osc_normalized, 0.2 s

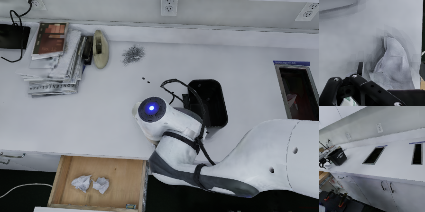R 453 383 21, 5 -10 -99, -99 13 -6, 86. Camera 227 397 792, 45 0 -89, 1 -100 0

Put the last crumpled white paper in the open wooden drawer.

[0.000, 0.000, 0.000, -0.002, 0.005, 0.001, -0.02]
